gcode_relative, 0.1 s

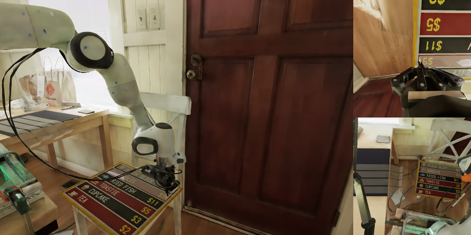R 523 -258 -258, 5 0 -100, -4 100 0, 2. Camera -20 -708 325, 77 57 -29, 59 -81 -1

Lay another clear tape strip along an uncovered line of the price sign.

G91 G1 X0.0 Y0.0 Z0.0 A0.0 B0.0 C0.0 S39.9
